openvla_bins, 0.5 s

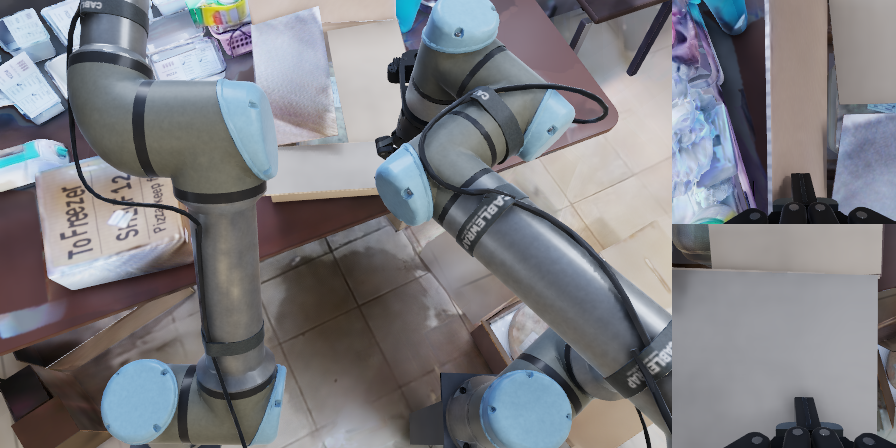R 118 -91 830, -5 40 91, 99 -9 10, 0. L -94 -500 943, 20 36 91, 13 91 -39, 0. Camera 1005, 0 -39 -92

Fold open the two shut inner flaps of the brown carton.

153 129 147 131 113 91 0 163 185 117 121 77 150 1
